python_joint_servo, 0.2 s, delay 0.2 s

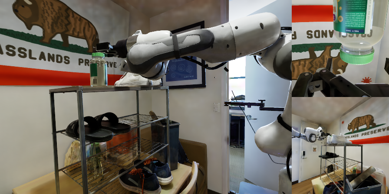R joints -83 -22 99 -99 31 193 -9, 703 288 787, 98 18 2, -18 98 1, 88. Camera 141 700 608, 60 -80 -5, -80 -60 -3
arm.servo_j([-1.445, -0.385, 1.729, -1.727, 0.546, 3.368, -0.160])
arm.gripper.move(0.088)

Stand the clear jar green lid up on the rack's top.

arm.servo_j([-1.127, -0.365, 1.448, -1.839, 0.592, 3.351, -0.234])
